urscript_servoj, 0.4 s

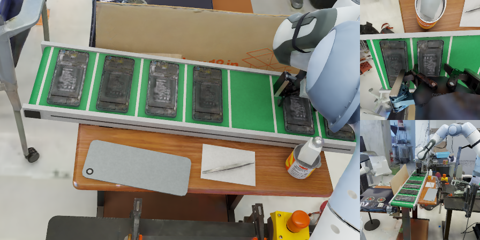R joints -25 44 0 -97 -1 140 -16, 605 -282 46, -2 1 -100, 15 99 0, 88. Camera 1 200 893, 54 -18 -82, -9 -98 15
servoj([-0.4444, 0.7618, 0.0071, -1.6940, -0.0185, 2.4449, -0.2857])
rq_move(0)

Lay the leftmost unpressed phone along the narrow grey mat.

servoj([-0.4433, 0.7623, 0.0046, -1.7013, -0.0218, 2.4741, -0.2864])
